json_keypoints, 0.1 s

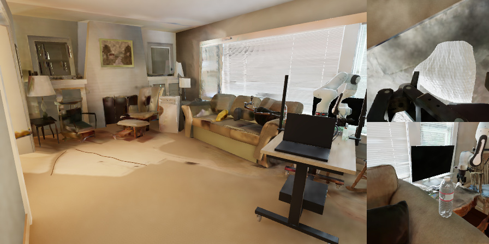R 433 -167 55, 0 0 -100, -71 71 0, 88. Camera -2720 -219 770, 77 60 -23, 61 -79 0
{"arm": {"points": [433.2, -166.6, 175.3, 471.3, -204.9, 55.2, 394.9, -128.3, 55.3]}}

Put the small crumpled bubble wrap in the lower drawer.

{"arm": {"points": [440.9, -167.3, 151.7, 479.2, -205.6, 31.7, 402.9, -128.7, 31.7]}}
